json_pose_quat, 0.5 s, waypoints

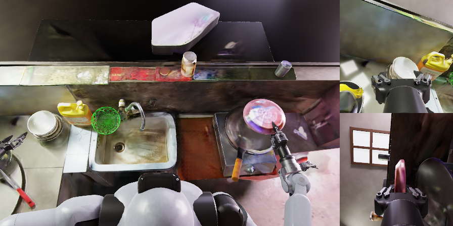R 390 -576 280, 99 10 -8, -8 -8 -99, 32. L 398 690 202, 83 -14 -54, 5 -95 32, 90. Camera -5 2 1240, 44 -6 -90, -4 -100 5
{"right": {"position": [0.390, -0.576, 0.280], "rotation": [0.486, -0.562, 0.475, -0.471], "gripper": 0.032}, "left": {"position": [0.398, 0.690, 0.202], "rotation": [0.131, 0.872, 0.100, 0.460], "gripper": 0.090}}

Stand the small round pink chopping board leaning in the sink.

{"right": {"position": [0.411, -0.378, 0.252], "rotation": [0.460, -0.738, 0.332, -0.364], "gripper": 0.000}, "left": {"position": [0.399, 0.690, 0.202]}}
